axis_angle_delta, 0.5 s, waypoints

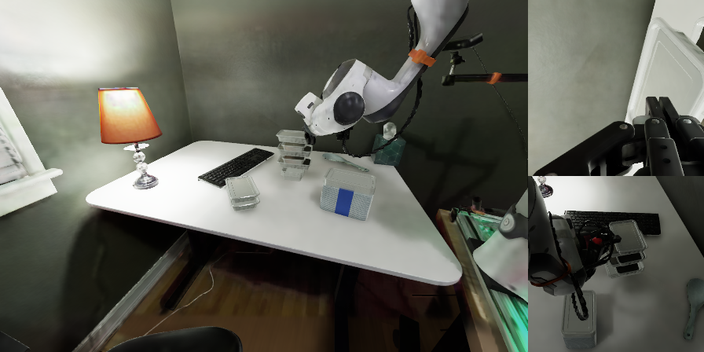R 560 -252 226, 52 -78 -35, -19 29 -94, 6. Camera 323 506 414, 43 -78 -45, -87 -48 0

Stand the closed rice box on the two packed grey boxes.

position: -3.0 2.1 -1.5; rotation: -0.53 -0.49 0.69 20.5; gripper: 1.5
